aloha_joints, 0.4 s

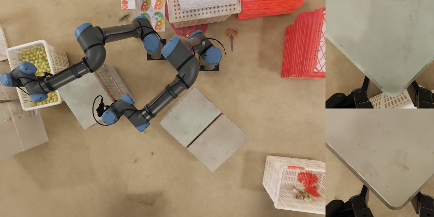R joints -319 -118 -63 -80 79 52, -488 354 447, 0 24 -97, 100 1 0, 57. L joints -332 -134 -31 -115 99 -140, -412 824 446, 1 -24 -97, -100 0 -1, 53. Camera -242 -56 1617, -15 8 -99, 21 -97 -11
[-5.791, -2.346, -0.548, -2.008, 1.723, -2.452, 0.60, -5.559, -2.059, -1.106, -1.401, 1.382, 0.915, 0.65]

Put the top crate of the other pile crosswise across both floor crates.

[-5.794, -2.359, -0.518, -2.032, 1.732, -2.458, 0.48, -5.560, -2.056, -1.107, -1.398, 1.374, 0.922, 0.53]
